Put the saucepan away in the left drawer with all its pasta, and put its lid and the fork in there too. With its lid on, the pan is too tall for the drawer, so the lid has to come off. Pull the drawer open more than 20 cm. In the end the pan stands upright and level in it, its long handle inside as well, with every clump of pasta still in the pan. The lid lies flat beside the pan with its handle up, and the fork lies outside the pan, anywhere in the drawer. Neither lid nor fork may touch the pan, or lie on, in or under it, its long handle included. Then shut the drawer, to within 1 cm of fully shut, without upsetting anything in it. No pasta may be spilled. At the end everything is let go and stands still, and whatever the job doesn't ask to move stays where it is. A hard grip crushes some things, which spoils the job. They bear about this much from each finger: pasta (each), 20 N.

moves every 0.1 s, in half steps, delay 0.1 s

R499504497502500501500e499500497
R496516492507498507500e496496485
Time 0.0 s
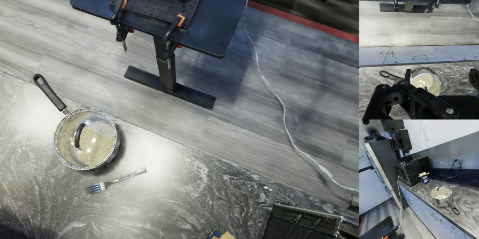C576 R442599343518598501592483465088e487532448

R492532483513496516500e494494467
R487552469522492527500e490490444
R482572452529490539500e484488421
R482588434532484549500e480490399
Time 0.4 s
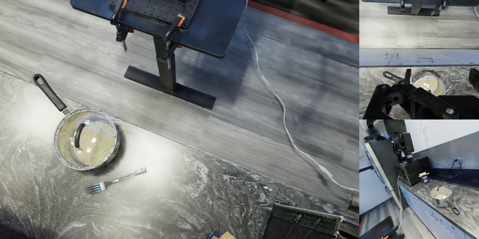C576 R441604341511599508594492467088e486531443

R486600415535478555500e479494379
R494606396533472561500e480500360
R509614378529464564500e481508347
R530622358522454564500e485520337
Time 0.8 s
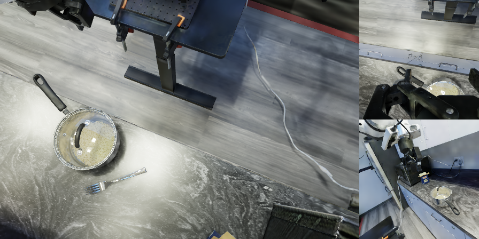C576 R440619331482595524595524480088e484531428

R559632344515446559500e489532332
R593644333507438553500e494546331
R630656332501430544500e500558333
R670668337493426534500e509570339
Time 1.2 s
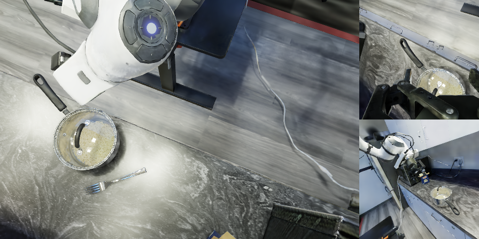C576 R451640310447582521585552511088e483534406

R628620384494448520500e507556384
R652626398490448510500e511562391
R683630407488442504500e514570395
R735650416485432494500e521582391
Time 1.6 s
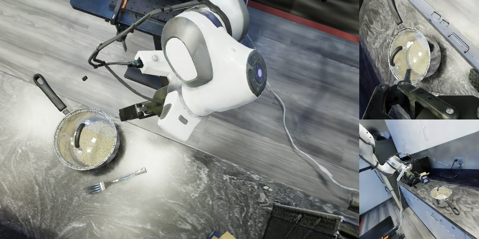C576 R478664292434575495568562538088e485544386

R685616445487452494500e518566418
R702618466489452488500e521572420
R713614479489450480500e520576424
R741616495489448473500e524582427
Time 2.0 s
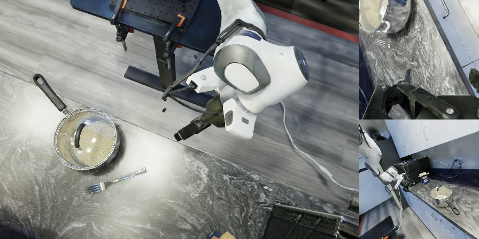C576 R507681287441577475559562552088e488553375

R749612518490452469500e527584429
R730596532492458470500e527580439
R696576532493466471500e522572450
R650554525495474475500e516556462
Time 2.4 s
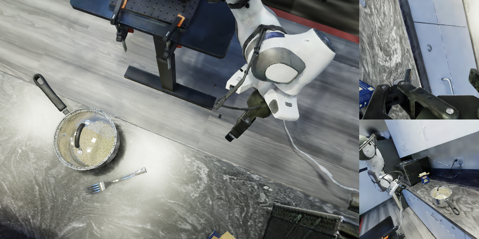C576 R543696292461582459551557565088e492563366

R599534512496484481500e510540475
R554516498496492488500e503524485
R526506491497498493500
R512500489
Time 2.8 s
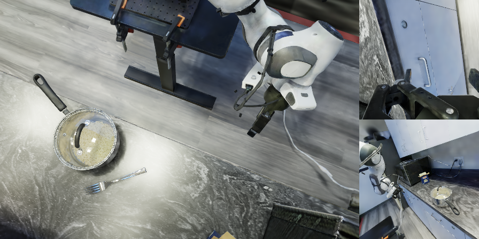C576 R558702296471585456550553569088e494569362

R510498490
R508496491
R507498493
R506498495
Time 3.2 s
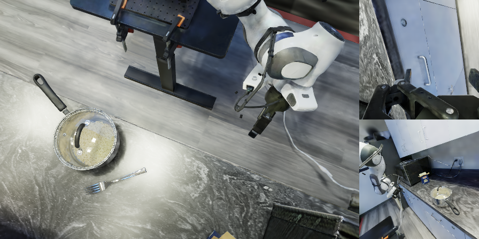C576 R559702295472585456550552569088e494570361

R503500495
hold
hold
hold
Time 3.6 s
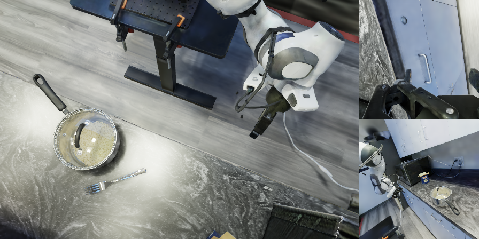C576 R559702294473585455551553568088e494570361

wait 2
R502518487494492501492
R506538473490484500492
R508562460484478501479
R511580452483476500486
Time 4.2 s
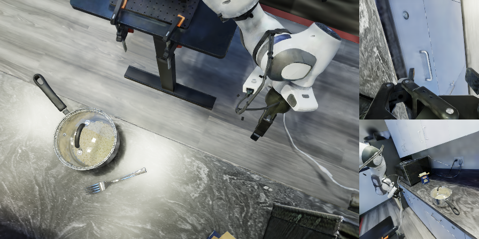C576 R560705291476583449546556569078e494573360

R515582450482476502487
R520584446480474501484
R522582443480472501486
R523572445480474501486
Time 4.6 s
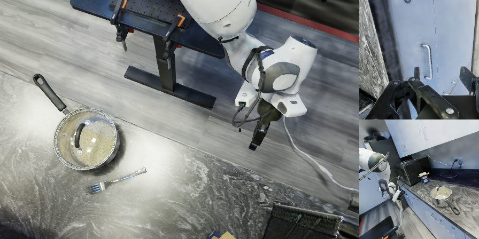C576 R561717284484577438537563569059e496582356

R520572443480476501482
R520572439480474501489
R518556449484480501491
R513556449492488502500
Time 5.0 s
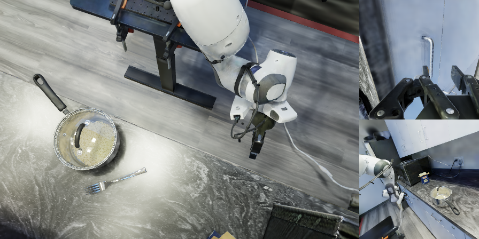C576 R563726278492572431529568567040e497591353

R511554445494494501500
R511550442
R509550441
R506544448
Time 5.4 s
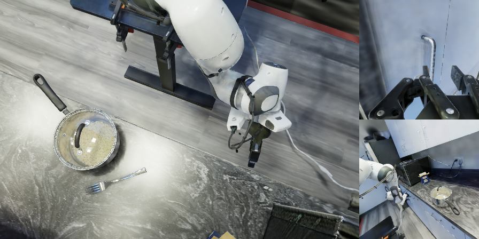C576 R563734271494570429528570566040e499600351

R507540454
R508530464
R508522471
R507510478499496504490
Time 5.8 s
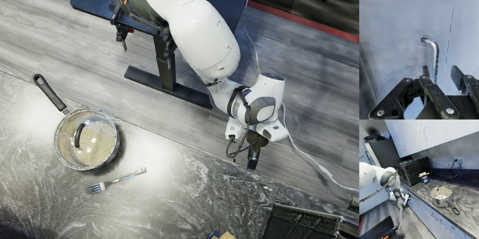C576 R563739266494570429528570566040e499607351

R505502482499496504490
R503496485499496504482
R503494488499496504490
R501496491499496504472
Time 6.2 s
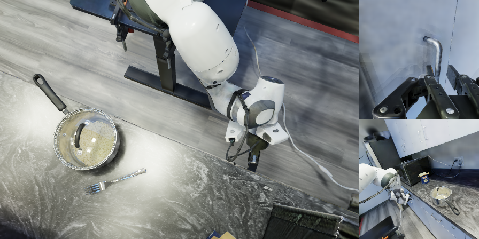C576 R563740264495570428529570566020e500609350

R502498494499496504480
R501500496501498506482
R500502500501496506492
R500502500501498506492
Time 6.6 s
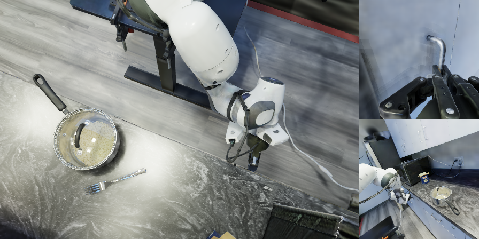C576 R563739263495569428529570565009e500609350

R500502500501498506492
R500502500501498506492
R500502500501498506492
R500502500501498506492
R500502500501498506492
R508502517501496506492
R515502535502496504492
R526502564505496503492
R537502591506496502492
R540502600507496500492
R548502618508496498492
R551502627509496497492
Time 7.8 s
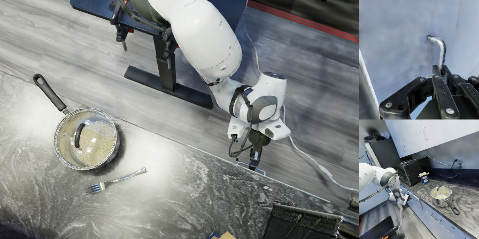C576 R566739270495570429528569567009e500606351

R552502633509496497492
R545502611508496496492
R545500611508496496492
R545500611508496496492
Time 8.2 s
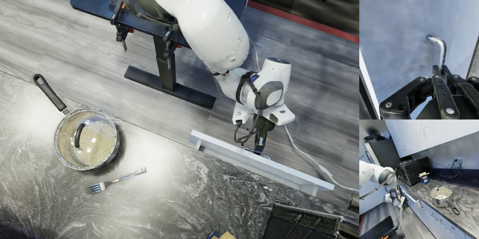C576 R571739283498573431528566569009e502602351

R548500618508498496492
R540500600507498497492
R543500604507498497492
R545500608508498496492
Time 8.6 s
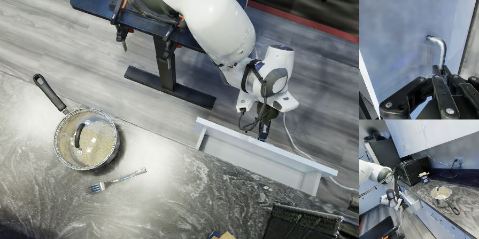C576 R575739292499574433529564571009e503600352

R546500617509498497492
R540500598508498496492
R543500604509498497492
R543500607509498497492
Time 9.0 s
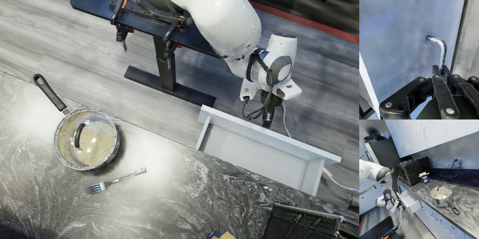C576 R579739303502576435530562573009e505598353

R543500607508498498492
R546500617508498498492
R549500623509498497492
R541500603508500498492
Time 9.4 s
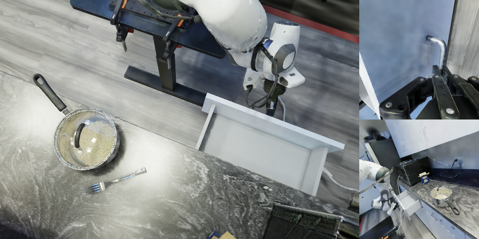C576 R584739314504577437530560575009e507597353

R539500599508500498492
R535500590508500498492
R529498571506500499492
R526498564
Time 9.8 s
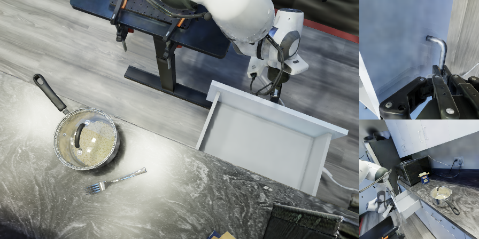C576 R589739327506579439530556577009e510597354

R524498560504500501492
R521498551
R519498547
R517498543
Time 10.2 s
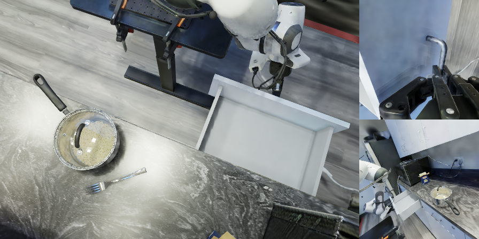C576 R590739331507580440530556577009e511597355

R511498530504502501518
R508498517503502502518
R504498508503502502517
R497498498502502504508
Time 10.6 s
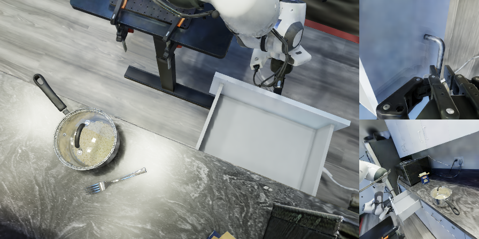C576 R592739333508580441531555578022e512597355

R491500489
R489500485
R487500487
R487502491
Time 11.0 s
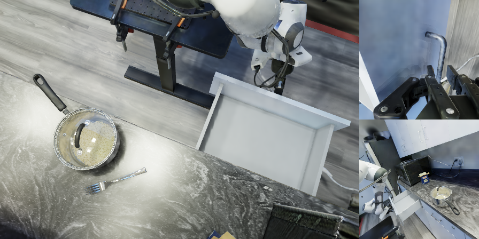C576 R592739332508580441531555578027e512597355

R486500495
R487500498
R487500498
R487500498
R489500498
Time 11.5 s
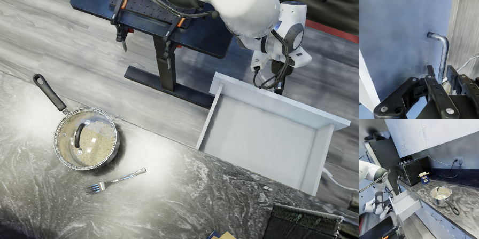C576 R592739332508580441532554578027e512597355

R492498497
R493496495
R496494495
R496494495
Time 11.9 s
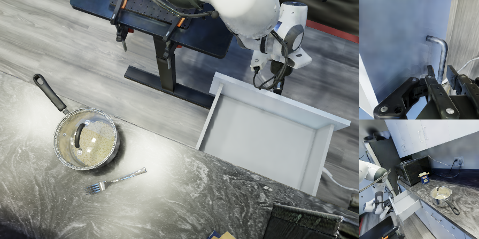C576 R591740332506581442531554579027e512597355

R496494495
R496494495
R496494495
R496494495
R498494496
R498494496
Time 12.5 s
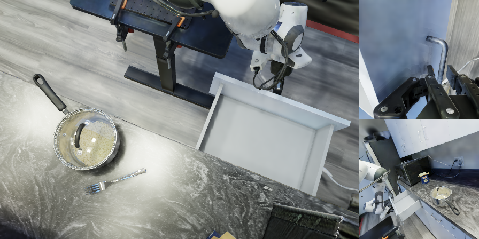C576 R591740332506581442530554579026e512596355

R499496497
hold
hold
hold
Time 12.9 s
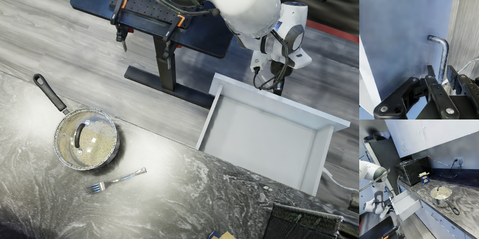C576 R590739331506581442530554578026e512594356

hold
R499480516
R496460531
R476436549501512496500
R458416565501522491500
R431410572502534487500
R408410570503544485500
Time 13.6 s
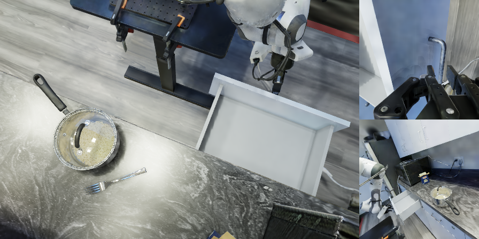C576 R586730337503580441538554575026e510586358

R395414561503548485500
R391418554504550483500
R395420540502552482505
R399424528504552481505
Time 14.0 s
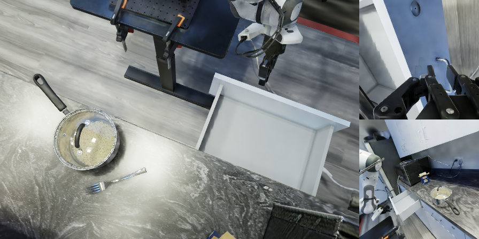C576 R572720343493581442556551565026e504575360

R407430512501550481507
R415434500501548481500
R441450498501536484500
R450454488502534482500
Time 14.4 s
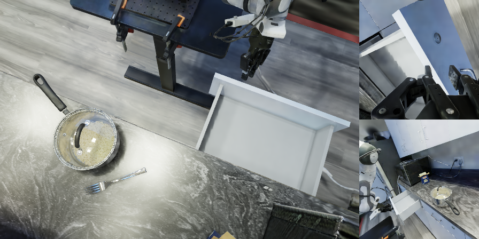C576 R556711343483581444574548547033e494565364

R453458480504536481500
R466464482505530482500
R464466471505532482500
R464466463506532480500
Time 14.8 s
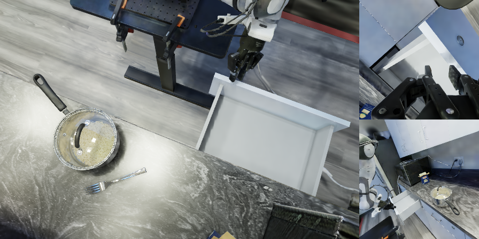C576 R546706338477582447583545532033e487560368

R470470462504530481500
R468470454505532479500
R467470449505532479500
R473472448505532479500
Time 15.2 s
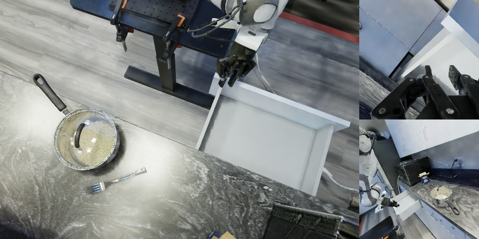C576 R536703332472583452590540517033e481556372

R473470440502532479505
R474470436502534479505
R479472439502532479500
R475472437503532478500
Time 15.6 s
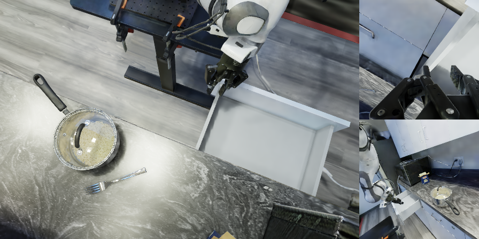C576 R527700323468585458593536500038e476554375

R473472433503532478500
R474474436502530479500
R471474432502530479500
R470476431502530479500
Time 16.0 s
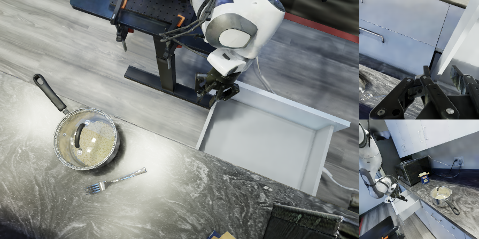C576 R517696313465587464593530480038e471552377

R473478433504528481500
R470478431504528481500
R465478427504530481500
R468482430504528481500
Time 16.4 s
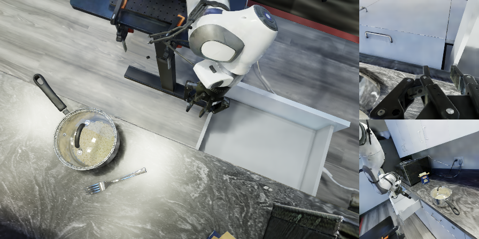C576 R509692304463588471589525463038e467552378

R465484427503528478506
R463486424503530478506
R466490429503528478505
R464494425505528479500
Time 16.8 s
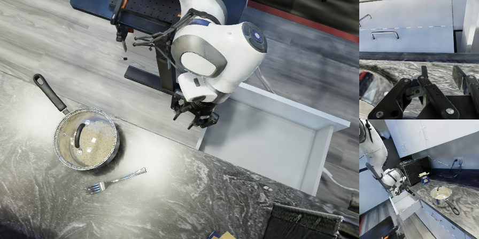C576 R500687295463590476582520447045e464553379

R462500425506530477500
R464504429505528479500
R456510426505530479500
R450514427506532480500
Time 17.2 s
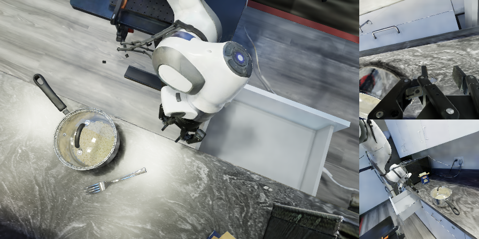C576 R493684287465592481575515435045e461554378

R454516432508530481500
R451520430508530481500
R448524428506532480500
R449526433506530480500
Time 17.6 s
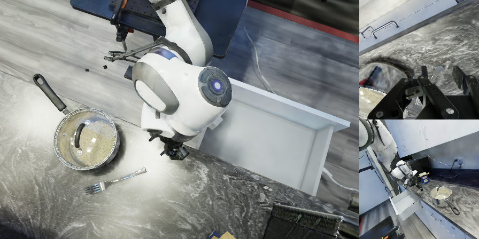C576 R483683277467594488561511422045e458559375

R448530435506530480505
R451534440508528481505
R457536446507526483500
R462536452506522485500
